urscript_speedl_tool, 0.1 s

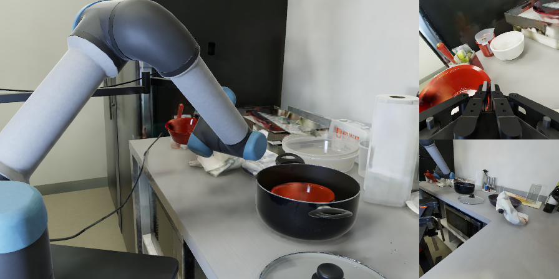R -2 311 1283, -13 45 88, 94 35 -4, 3. Camera 455, 0 27 96, 100 0 0

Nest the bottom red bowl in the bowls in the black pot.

speedl(in_tool([0.029, 0.254, -0.289, -0.38, 0.05, 0.32]), a=5)
rq_move(254)
